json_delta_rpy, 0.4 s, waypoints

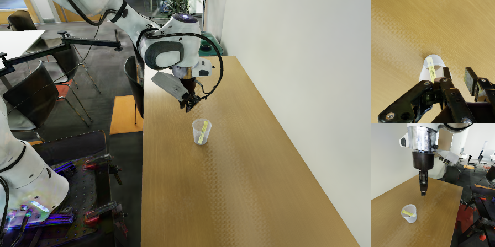R 544 116 274, 4 9 -99, -42 91 7, 26. Camera 324 -467 798, 25 67 -70, 94 -35 1

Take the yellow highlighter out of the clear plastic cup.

{"arm": {"position": {"x": 115.7, "y": 43.1, "z": -118.9}, "rotation": {"roll": -5.8, "pitch": 3.2, "yaw": 14.6}}}
